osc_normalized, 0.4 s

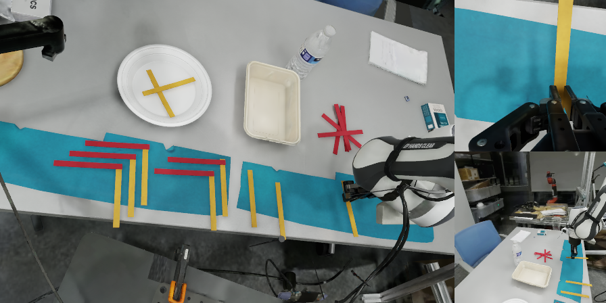R 477 -232 64, -1 0 -100, -36 93 0, 11. Camera 53 246 865, 45 -17 -88, 27 -91 31

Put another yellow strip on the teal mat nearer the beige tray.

[-0.003, -0.010, -0.135, 0.005, 0.002, 0.004, 1.00]
